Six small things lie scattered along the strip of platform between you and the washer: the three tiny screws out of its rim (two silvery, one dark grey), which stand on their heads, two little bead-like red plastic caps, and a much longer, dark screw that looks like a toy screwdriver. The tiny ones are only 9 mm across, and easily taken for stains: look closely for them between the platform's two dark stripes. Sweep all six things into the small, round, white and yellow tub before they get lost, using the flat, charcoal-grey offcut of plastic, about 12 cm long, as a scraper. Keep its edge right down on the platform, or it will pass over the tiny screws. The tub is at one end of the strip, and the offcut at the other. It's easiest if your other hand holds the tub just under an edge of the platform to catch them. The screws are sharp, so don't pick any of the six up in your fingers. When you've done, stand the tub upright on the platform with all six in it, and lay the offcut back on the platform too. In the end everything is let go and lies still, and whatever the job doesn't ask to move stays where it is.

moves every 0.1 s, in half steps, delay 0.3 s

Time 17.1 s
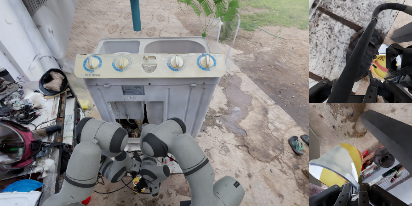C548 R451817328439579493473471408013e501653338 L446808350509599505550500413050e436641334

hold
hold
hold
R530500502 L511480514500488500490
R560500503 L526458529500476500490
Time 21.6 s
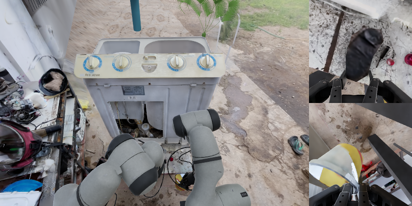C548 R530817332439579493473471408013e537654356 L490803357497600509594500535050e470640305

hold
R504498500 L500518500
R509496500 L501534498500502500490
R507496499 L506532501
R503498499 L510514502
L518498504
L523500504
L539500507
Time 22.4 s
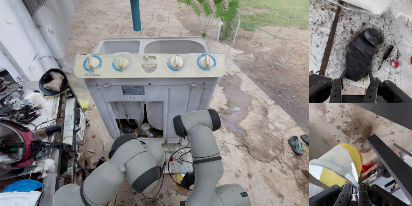C548 R532817332439579493473471408013e537654356 L491808357497599510594500534050e472644307

L549502509
L552500511
L547500513
L535500514499512502490
L527502512499524502490
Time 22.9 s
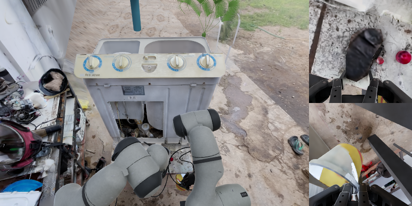C548 R532817332439579493473471408013e538654356 L500808358497600509594499534050e474646304

L518500515499530502490
L514500513500534500490
L515500511500536500490
L516502509500538500490
L518500508500536500490
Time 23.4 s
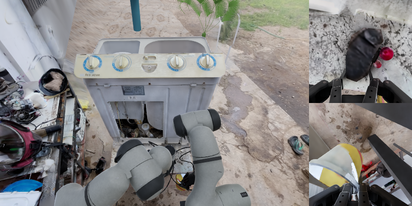C548 R532817332439579493473471408012e538653356 L508808361499600510599500512050e476648304

L518500508500536500490
L516500507500536500490
L519502506498536499490
L520502505498536499490
L519502502500536500490
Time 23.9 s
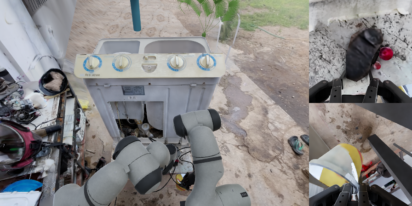C548 R532817332439579493473471408012e538653356 L512808363502600510598500480050e474648308

L518500499500536500490
L519500497500532500490
L511500500500520500490
L510502498500516500490
L512502492500518500490
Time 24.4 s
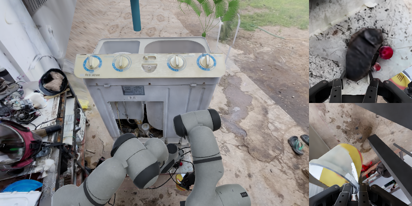C548 R532817332439579493473471408012e538653356 L517808363505600508585500448050e472649312

L514500493500518500490
L512500497500518500490
L507500499500510500490
hold
hold
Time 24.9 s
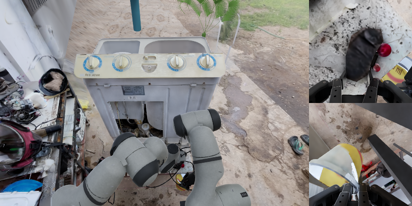C548 R532817332439579493473471408012e538653356 L520808362507600507574500432050e471650314

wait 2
R490498498 L506500492499512502490
R482496496 L514500484499522502490
R486498496 L516500479500524500490
L514500480500526500490
L508500482500522500490
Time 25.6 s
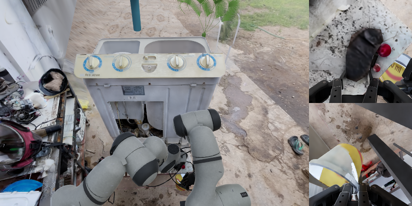C548 R531817332439579493473471408012e538653356 L521808361507600507569500427050e470650314

L504500482498516499490
L501500483498514499490
L500500485500510500490
L500498485500506500490
L501498483500506500490
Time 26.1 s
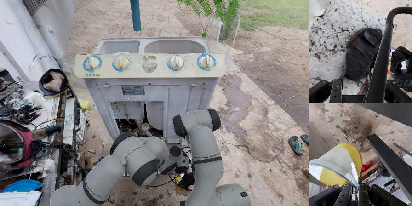C548 R529816332439579493473471408012e537652355 L525808356508600505552500414050e470649314

L499498487500506500490
L498498495
hold
hold
hold
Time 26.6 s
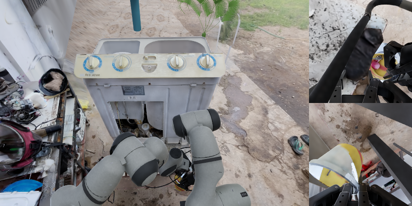C548 R530817332439579493473471408012e537653355 L525808353508600504548500412050e470649314

hold
hold
hold
hold
R504498482500490504490 L474490510
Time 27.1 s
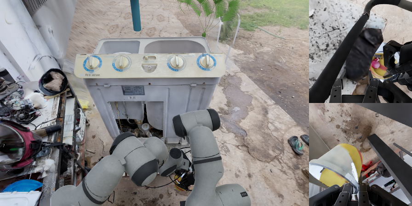C548 R530817332439579493473471408012e537653356 L525808353508600504547500412050e470648314

R508498462500482509490 L447482520500498500490
R514498456500480511490 L433476527500496500490
R513478466500478511490 L438486525500486500490
R512456474501476513490 L443494518500476500490
R509456484500482511490 L457500513501480498490
R509448489500484509490 L458498514501482498490
R508438493502482510490 L457498518500478500490
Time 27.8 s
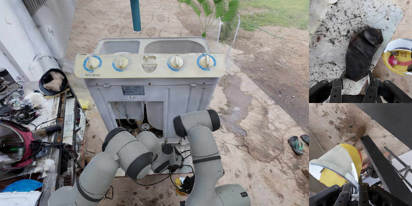C548 R532813323435573480495470405012e538653356 L510804359507600505557500418050e463643317

R506430501503484508490 L455500517500478500490
R505430513506488505490 L458500516500478500490
R504436521510488502490 L456500515500478500490
R502436529511488500490 L455498517500478500490
R501440536516490498490 L458500516500480500490
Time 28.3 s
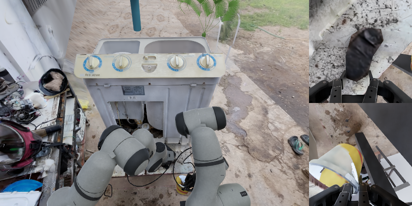C548 R534798322433569473511473404012e539640349 L498804363507600507572500430050e460641319

R502448545521492496490e518428440 L461506513500482500490
R503456541519494497490 L467508514500484500490
R504480550523496497490 L483514508500490500490
R504502563531498499490 L497520503
R503512541521498498490 L504516500
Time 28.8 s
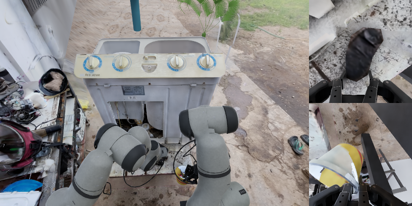C548 R534784333436574479519489402012e540625338 L487805367505600508583500444050e457641322

R501516538521498498490 L504512502
R501522555529498498490 L503506503
R503520547522502499490 L501506503
R505520533516500498490 L501506503
R502516540521498498490 L501504503
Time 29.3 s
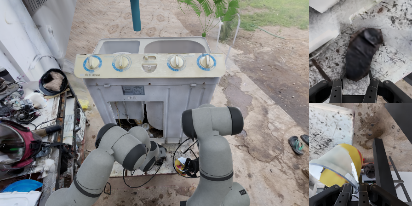C548 R534786348437577497520513403012e542623336 L487807367505600508584500445050e457643323

R499516546522500499490 L501504503
R500514524513500499490
R502516514509500500490
R503516512507500499490
R501518512
